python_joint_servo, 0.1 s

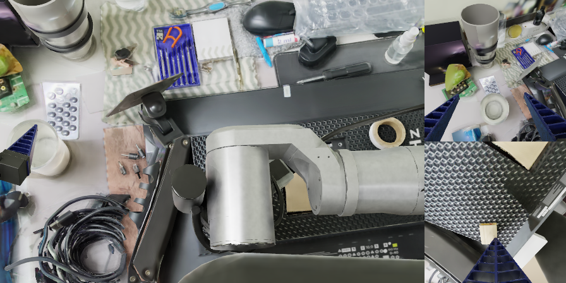R joints -63 -25 73 -109 -57 90 56, 217 14 74, 0 0 -100, -78 -63 0, 0. L joints 25 37 26 -141 57 60 95, 334 318 223, 76 -23 -61, -26 -96 3, 103. Camera 144 25 896, 24 1 -97, 3 -100 0
right.servo_j([-1.096, -0.429, 1.269, -1.903, -0.993, 1.564, 0.975])
right.gripper.move(0.000)
left.servo_j([0.444, 0.648, 0.451, -2.470, 0.994, 1.039, 1.664])
left.gripper.move(0.103)

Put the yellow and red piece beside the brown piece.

right.servo_j([-1.106, -0.431, 1.278, -1.903, -0.998, 1.558, 0.979])
